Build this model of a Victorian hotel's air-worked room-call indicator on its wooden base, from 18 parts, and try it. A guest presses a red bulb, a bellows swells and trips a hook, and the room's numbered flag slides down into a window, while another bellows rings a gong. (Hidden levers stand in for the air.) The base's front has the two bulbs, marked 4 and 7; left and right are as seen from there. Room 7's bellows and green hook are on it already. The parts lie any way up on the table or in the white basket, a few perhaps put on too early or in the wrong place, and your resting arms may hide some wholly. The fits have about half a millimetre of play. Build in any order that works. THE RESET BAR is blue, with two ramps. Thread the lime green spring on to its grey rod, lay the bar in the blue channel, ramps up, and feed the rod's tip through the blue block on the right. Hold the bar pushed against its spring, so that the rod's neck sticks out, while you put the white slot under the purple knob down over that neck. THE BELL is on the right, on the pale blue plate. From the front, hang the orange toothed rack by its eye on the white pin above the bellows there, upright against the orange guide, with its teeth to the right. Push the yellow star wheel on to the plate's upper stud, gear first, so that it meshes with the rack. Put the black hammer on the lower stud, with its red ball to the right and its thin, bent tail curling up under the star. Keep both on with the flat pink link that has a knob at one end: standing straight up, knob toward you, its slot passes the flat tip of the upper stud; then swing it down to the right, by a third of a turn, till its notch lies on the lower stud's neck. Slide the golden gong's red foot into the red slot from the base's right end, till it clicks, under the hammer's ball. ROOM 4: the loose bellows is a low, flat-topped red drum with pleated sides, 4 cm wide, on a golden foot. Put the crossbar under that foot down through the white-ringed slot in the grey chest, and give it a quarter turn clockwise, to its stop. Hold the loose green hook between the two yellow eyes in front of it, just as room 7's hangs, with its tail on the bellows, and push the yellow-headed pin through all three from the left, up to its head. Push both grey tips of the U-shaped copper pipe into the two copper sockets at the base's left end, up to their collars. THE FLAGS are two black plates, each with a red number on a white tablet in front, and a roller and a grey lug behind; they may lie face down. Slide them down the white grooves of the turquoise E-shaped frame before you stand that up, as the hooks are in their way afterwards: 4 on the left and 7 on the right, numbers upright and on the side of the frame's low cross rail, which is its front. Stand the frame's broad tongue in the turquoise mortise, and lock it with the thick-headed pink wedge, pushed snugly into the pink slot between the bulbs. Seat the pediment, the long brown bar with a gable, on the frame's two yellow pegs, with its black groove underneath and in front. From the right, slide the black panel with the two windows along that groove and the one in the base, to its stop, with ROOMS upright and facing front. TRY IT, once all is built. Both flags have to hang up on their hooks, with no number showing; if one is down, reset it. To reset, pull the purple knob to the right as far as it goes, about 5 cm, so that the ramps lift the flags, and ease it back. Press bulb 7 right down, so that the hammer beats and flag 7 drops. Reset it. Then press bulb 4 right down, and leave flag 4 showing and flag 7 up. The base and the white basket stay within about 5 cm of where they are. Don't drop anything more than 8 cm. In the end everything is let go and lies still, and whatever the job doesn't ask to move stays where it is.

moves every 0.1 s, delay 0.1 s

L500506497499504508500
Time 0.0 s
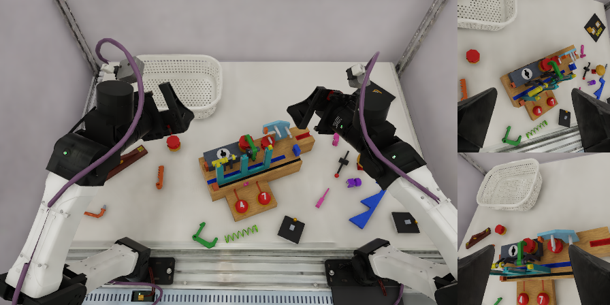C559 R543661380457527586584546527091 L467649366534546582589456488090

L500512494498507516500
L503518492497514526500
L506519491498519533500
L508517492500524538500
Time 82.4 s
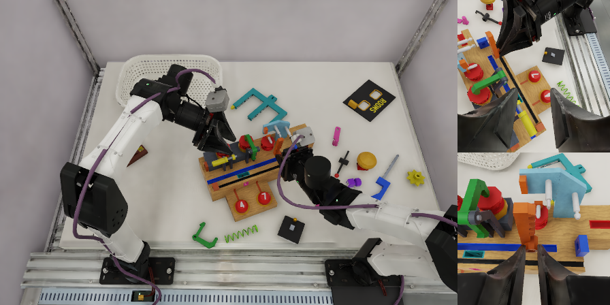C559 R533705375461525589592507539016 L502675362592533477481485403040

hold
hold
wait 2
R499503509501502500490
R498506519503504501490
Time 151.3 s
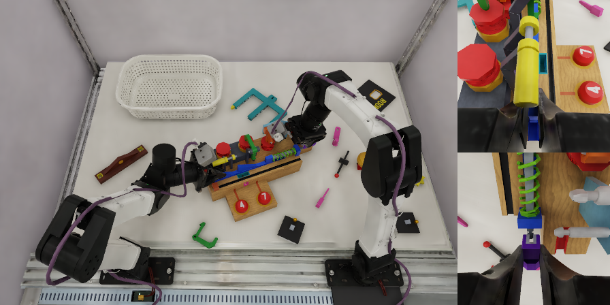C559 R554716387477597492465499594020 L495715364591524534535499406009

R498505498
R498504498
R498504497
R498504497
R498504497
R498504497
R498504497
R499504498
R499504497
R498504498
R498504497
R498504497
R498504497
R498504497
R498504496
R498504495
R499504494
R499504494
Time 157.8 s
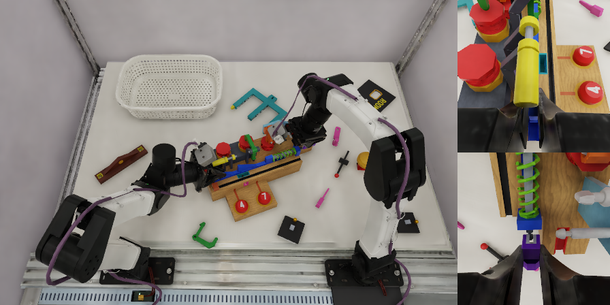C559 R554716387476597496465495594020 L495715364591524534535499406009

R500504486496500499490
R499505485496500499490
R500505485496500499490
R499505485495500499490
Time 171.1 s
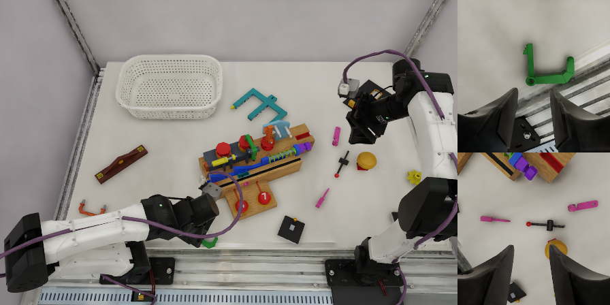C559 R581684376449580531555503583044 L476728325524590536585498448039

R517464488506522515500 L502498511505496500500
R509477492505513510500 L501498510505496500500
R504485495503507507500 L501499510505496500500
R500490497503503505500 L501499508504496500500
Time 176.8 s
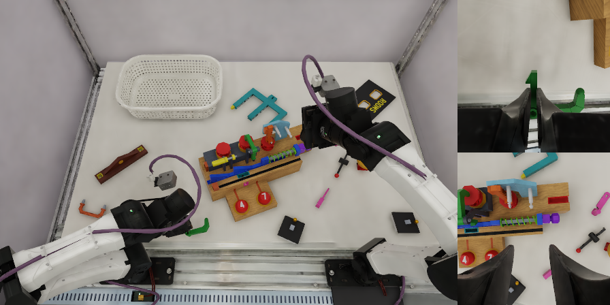C559 R543680374477562575597510522044 L468724331518584552590465525007

R431482491518529534500 L493483505484455479494
R433483481516524536500 L507465511482459474494
R435482475515520537500 L519449518483462470494
R437481468512516539500 L529438530484470471494
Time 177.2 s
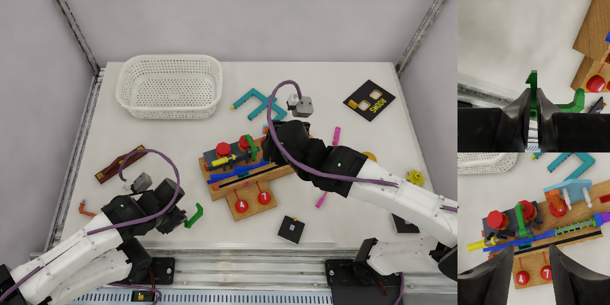C559 R519681365474548584594533510044 L466718336515588546561455565007

R438480463511512540500 L535435536486478473494
R441482466508507538500 L534442540488487478494
R443485470506502535500 L532448541491493481494
R462490494505504525500 L525460535494497487494
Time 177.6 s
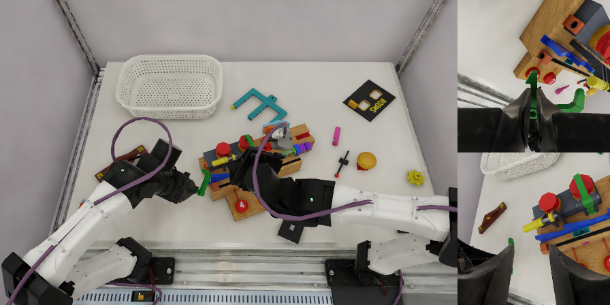C559 R499682351463534587581558512044 L476701350525589539537454581007

R478495513504506516500 L520466531497499490494
R492492517503506511500 L513477518499500493494
R498489513503506508500 L507485507499500495494
R501488507503504506500 L504489500500501497494
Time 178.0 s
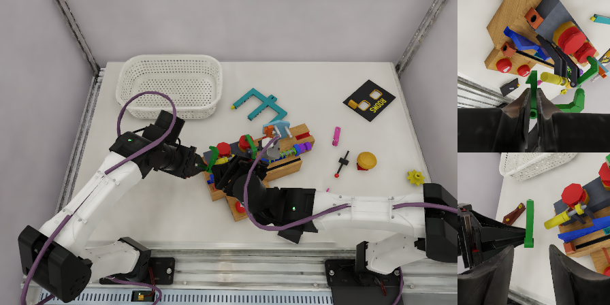C559 R494684354462529588575565511044 L480696358530588537532454583007

R500489503502503505500 L503489499
R501491503502503504500 L503490500
R502492503502503504500 L503490500
R502492502502503503500 L502491500
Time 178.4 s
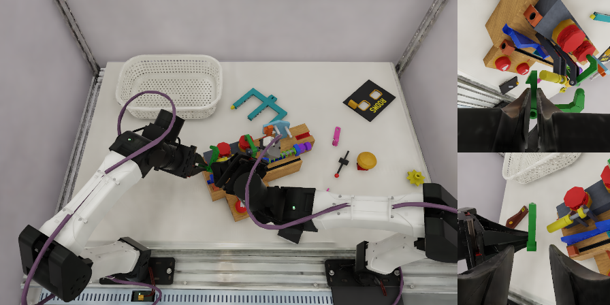C559 R493683354462527588574567511044 L481694358531587537532453582007

R502494502502502502500 L501495499
R501496501 L500499498
R501497500 L499501498
hold
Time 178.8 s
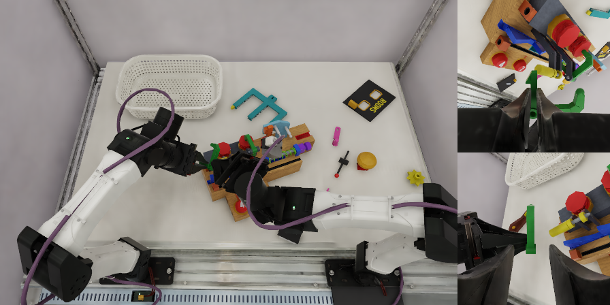C559 R494681355463525590572568510044 L481693358532587537532453582007

hold
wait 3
R496500506
R491502512499498500500
R489503517
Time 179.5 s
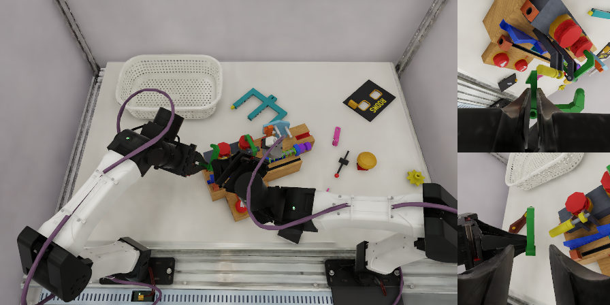C559 R494681355464525590572569510044 L481693358532587537532453583007

R486506521499498499500
R484506519
R482502516499497500500
R483495512
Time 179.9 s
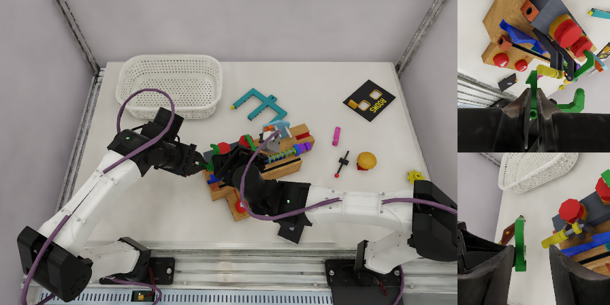C559 R493686361466528590575566508044 L481693358532587537532453583007

R485490508500498502500
R487489505501497502500
R488490503501498502500
R489492503
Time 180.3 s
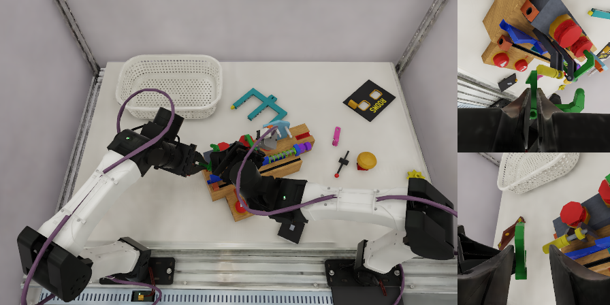C559 R492686362466527590574567508044 L481693358532587537532453583007

R489492503
R489492503
R490493502
R494496501500498501492
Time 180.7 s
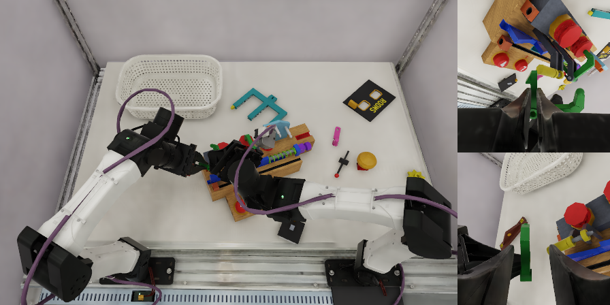C559 R490684363465527590573567509044 L481693358532587537532453583007

R498498501500499500492
R499500501500499500494
hold
hold
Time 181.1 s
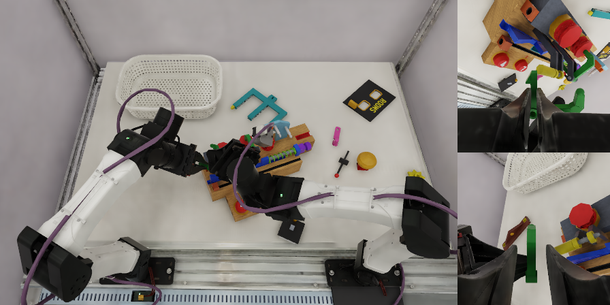C559 R490684363464526589573567510036 L481693358532587537532453583007

hold
R500500500500500500463
R501500500500500500463
R500500500500500500478
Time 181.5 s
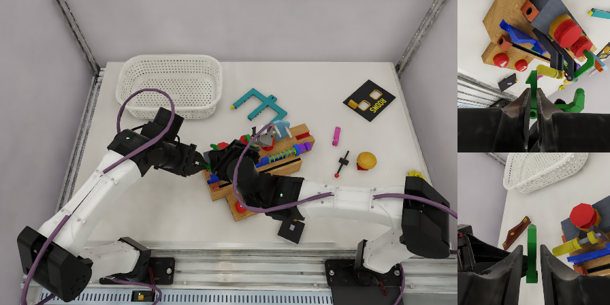C559 R490684363464527589573567510010 L481693358532587537532453582007

R500500500500500500491
R500500500500500500491
R500499500500500500491
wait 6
L501500500500500500525
L500500500500500500525
L500500500500500500522
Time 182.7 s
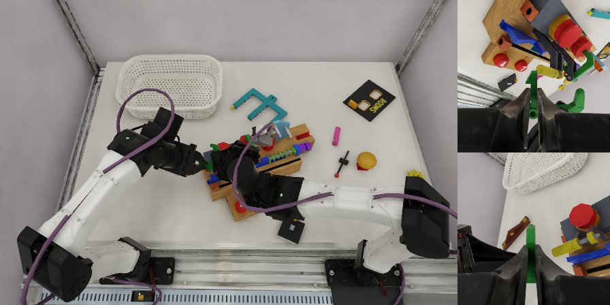C559 R489683363463526589573568510010 L481693358532587537532453582029

hold
R501502499
R501502499
R501502499
R501502500
R501502500
R501502499 L497498497499501500500
R501502499 L494496495
R501502499 L488491491498502501500
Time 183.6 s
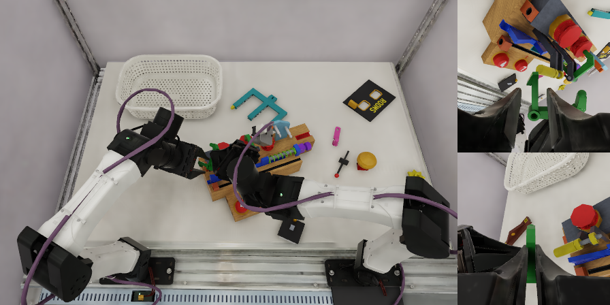C559 R489683363463526589573568510010 L480693358532587537532453582031

R501502500 L482485488497502501500
R501502500 L479478490499501501500
R501502499 L478475493500500500500
R501502500 L486484493
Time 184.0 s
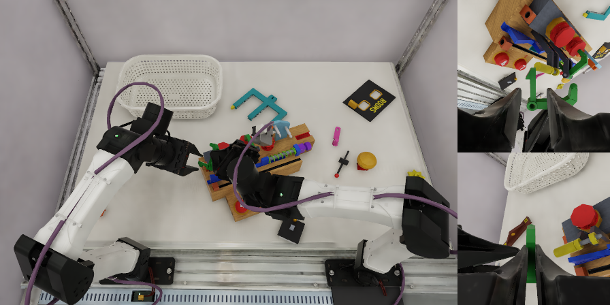C559 R489683363463526589573568510010 L475687358532586539531452582031

R501502500 L492493492
R501502500 L498501490496502501500
R501502500 L499502491496501500500
R501502500 L500501493497501500500
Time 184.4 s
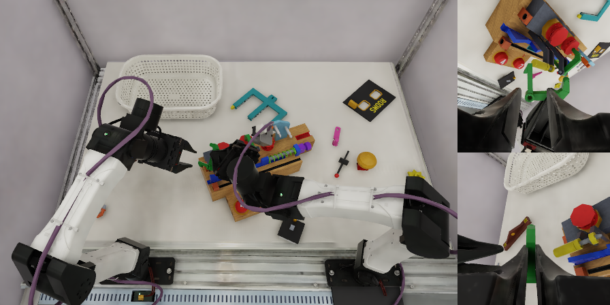C559 R489683363463526589573568510010 L473685358531587539531452582031

R501502500 L499501494
R501502500 L500500495
R501502500 L500500496
L500499498
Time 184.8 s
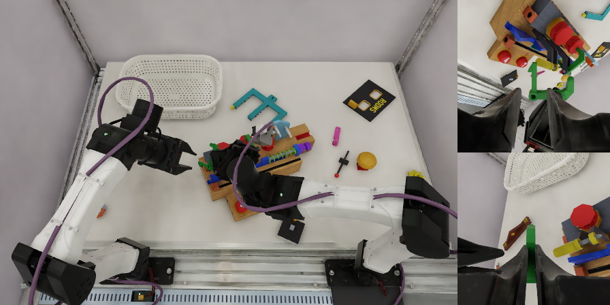C559 R489683363463526589573568510010 L473685356532587537532454583031

R501502500
R501502500
R501502499
R501502499
hold
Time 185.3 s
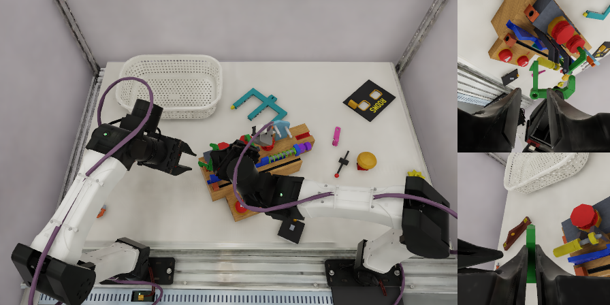C559 R489684363463526589573567510010 L473685356532587537532454583031

hold
hold
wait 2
R502500494499500498491
R504501487498500496491
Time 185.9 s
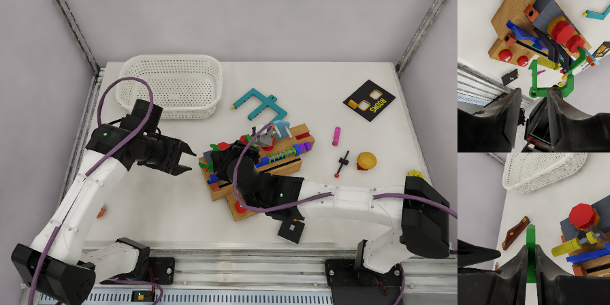C559 R490684363464527589574567510010 L473685356532587537532454583031

R504498483498499494491
R504493481498498494491
R503486484498497493491
R503479488499498493491
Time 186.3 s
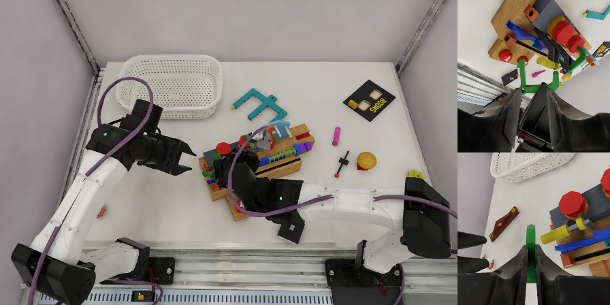C559 R491689358464535587581558510010 L473685356532587537532454583031

R501475493498497491491
R501477494497495488491
R503483495494491480491 L503498502502501499500
R504491495491488472491 L505496504503503498500
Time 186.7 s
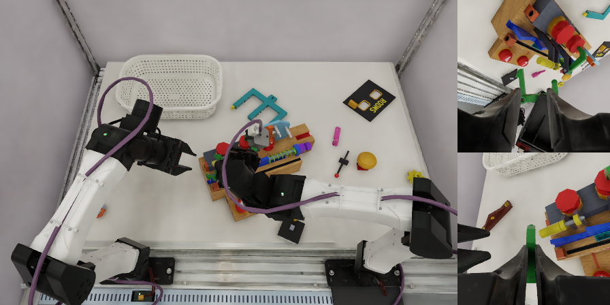C559 R492684357466541585586550511010 L473685356532587537532454583031

R504494501488485468491 L510495508509508493500
R506498507486484465491 L514494512515513489500
R512503510484483465491 L518496515524519485500
R516505508482483466491 L519501517530524483500
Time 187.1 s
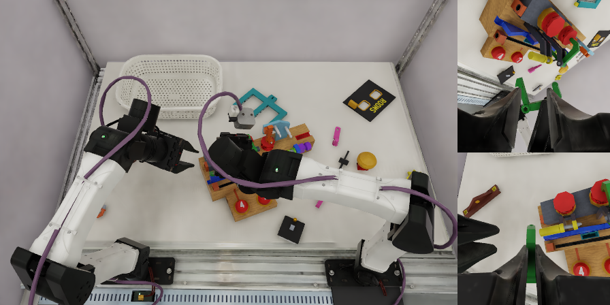C559 R491679360469558576595527518010 L475683358542580543534442574031

R517509506482483471491 L519503518537527483500
R517510506483484475491 L519501520543530483500
R516513507484486479491 L516500518546530485500
R512513509486487483491 L514499516548529488500
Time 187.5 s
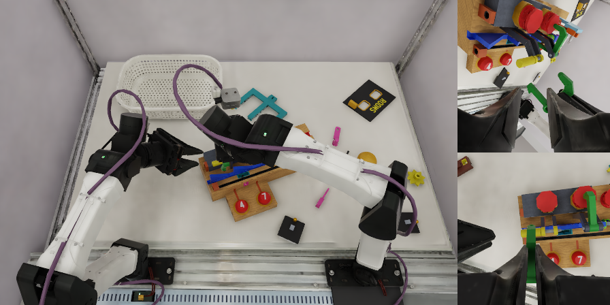C559 R495681365477575562596508527010 L478688362563558552537419545031

R506515512489490489491 L510497511548527491500
R503517514491492492491 L508495506549526493500
R500516513494495496491 L504495501549525495500
R496512513497496498491 L502498497549524497500
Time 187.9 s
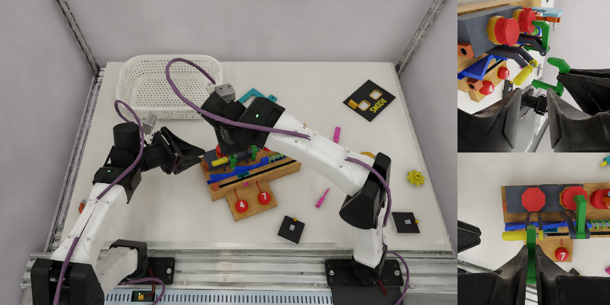C559 R497687369482583553594500533010 L479690365578530554534406503031

R494508510498497500491 L499504492547523499500
R493507510 L498507488547522501500
R493504508 L498509487542519503500
R493502507 L499511487537516504500
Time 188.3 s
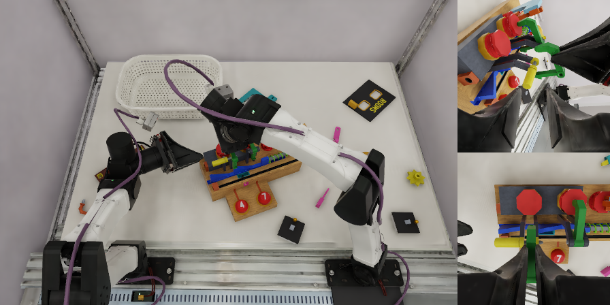C559 R498690371483585550594499535010 L478693365588510547530412462031

R493501506 L504509490532512504500
R494501505 L507509493527509503500
R494501504 L515510495518507502500
R495501504 L522511495511507501500
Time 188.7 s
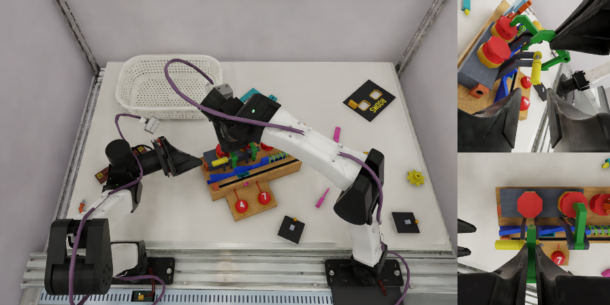C559 R497690371482584550594499535010 L479695364592501540528426439031

R495501504 L519509494506506501500
R496500504 L510508496503502500500
R497499503 L501506499
R498496501 L500506500
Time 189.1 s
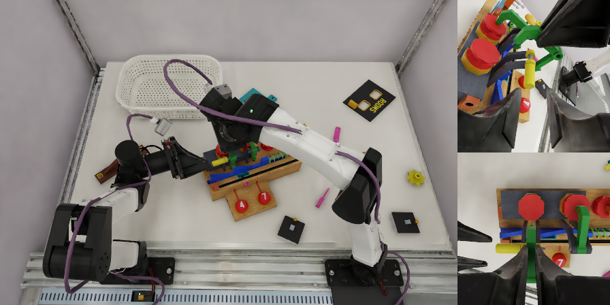C559 R497692372482585550594500535010 L484696362594499533523430433031

R498494501 L499508500
R499494501 L499510499498498500500
R499495500 L499509499497498500500
R500497500 L500506499
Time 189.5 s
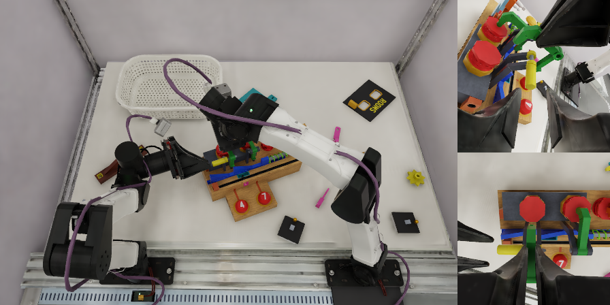C559 R496691373481584550594500535010 L484697362594499534524429433031

R501498499
R501498499
hold
hold
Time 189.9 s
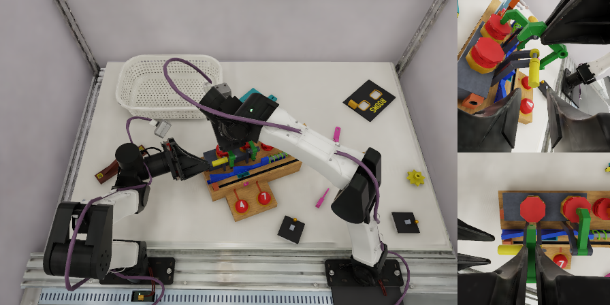C559 R496691373481584550594500535010 L484698363594499535525429434031

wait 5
L507500503
L513499508500499500500
L517499510
L517495512
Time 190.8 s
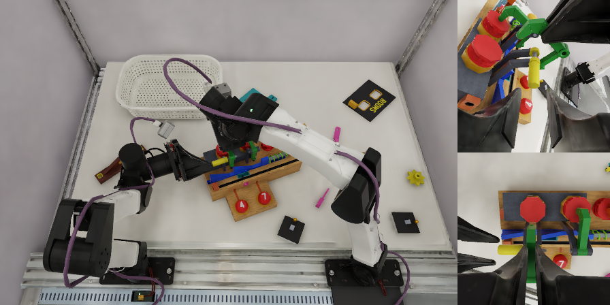C559 R496691373481584550594500535010 L487700362594501534524427436031

L515491514503498500500
L514488514505499499500
L509488513505499499500
L504489511505499499500
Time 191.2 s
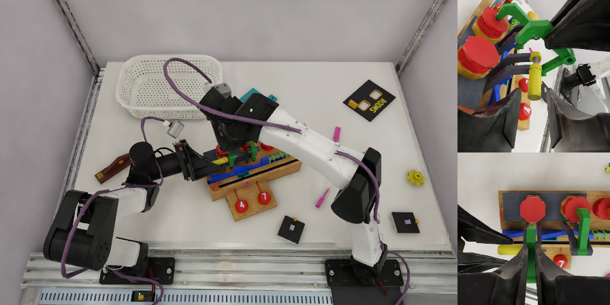C559 R496691373481584550594500535010 L492701363594502534524426437031

L501488509505498499500
L501487508505499499500
L501487508505499499500
L501487507505500499500
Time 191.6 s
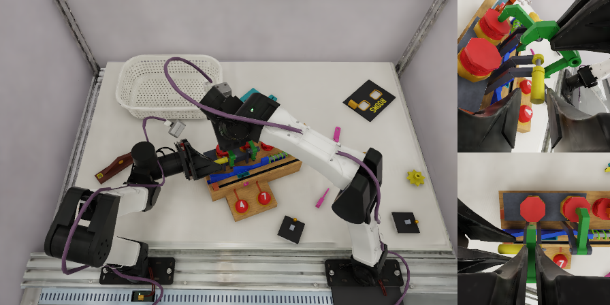C559 R496690373480584551594501535010 L492701364594502535525427437031

R500502500 L501489506504500499494
R500502500 L501492504503500499494
L500497501
hold
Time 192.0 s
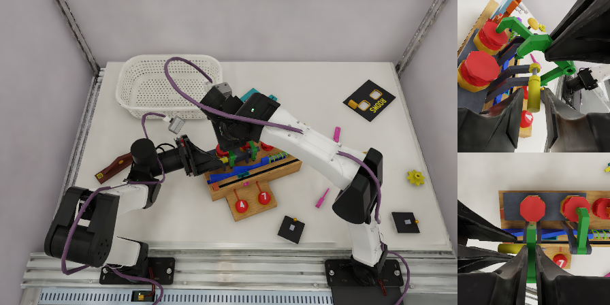C559 R496690373480584551594501535010 L492698365594500535524429434026

hold
hold
L500501500499500500474
L500501500499500500474
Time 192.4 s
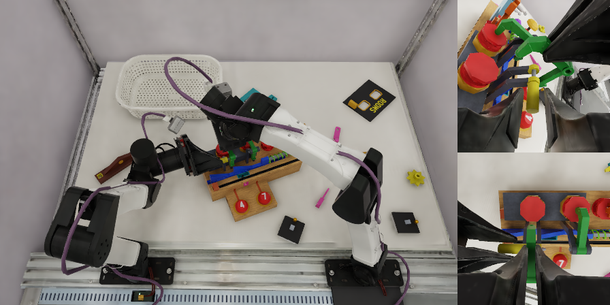C559 R496690373480584551594501535010 L492697365594499535524429434016

L500501500500500500485
L500501500500500500487
L500501500500500500488
L500501500500500500487
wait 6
L497501499
L494501498
L491501498
L490501497
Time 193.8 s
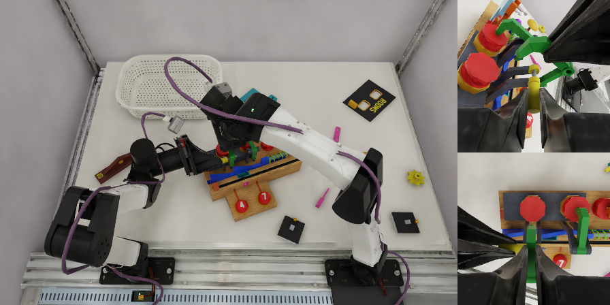C559 R496690373480584551594501535010 L492698365594499535524429434013

L488501495
L489501495
L488501494
L488501494
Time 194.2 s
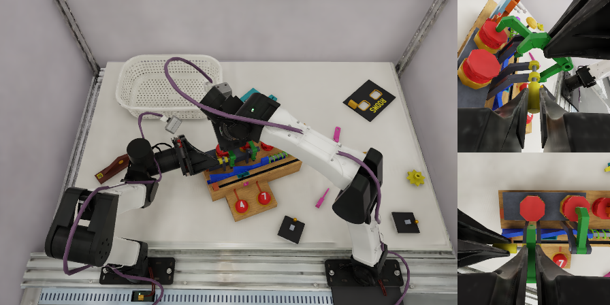C559 R496690372480584551594501535010 L490698365594499533523429434013

L488501494
L488501493
L487501493500498501490
L488501494
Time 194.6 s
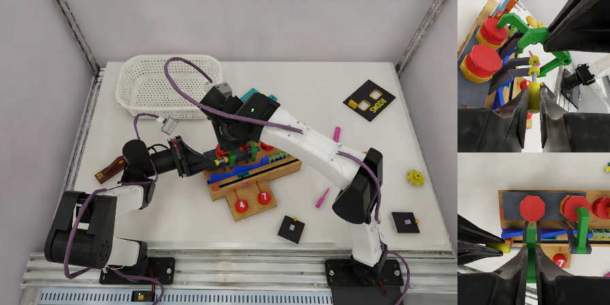C559 R496690372480584551594501535010 L487698364594499533523429434013

L491501495
L494501496
L495501497
L495501497
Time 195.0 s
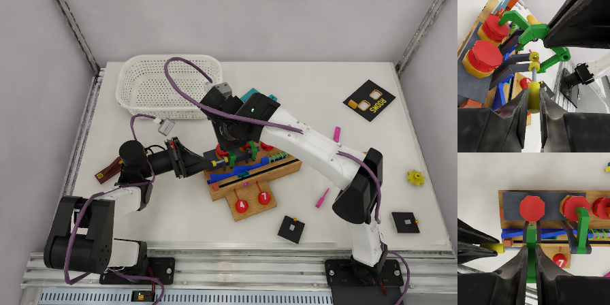C559 R496690372480584551594501535010 L486698363594500534523428434013

L495501497
L496501498
L498501498
hold
